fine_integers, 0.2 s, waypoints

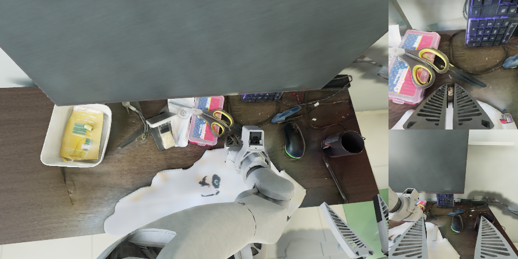R 357 -253 231, 93 1 -36, 2 -100 1, 119. L 582 -69 18, 58 -5 -81, -9 -100 0, 12. Camera 398 158 772, 28 -14 -95, -11 -99 11
35681,-25340,23124,25914,328,17749,11890,58213,-6862,1781,29593,-1397,9561,1225

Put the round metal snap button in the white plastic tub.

35681,-25340,23124,25914,328,17749,11882,56782,-6794,4140,29583,-1394,9549,704
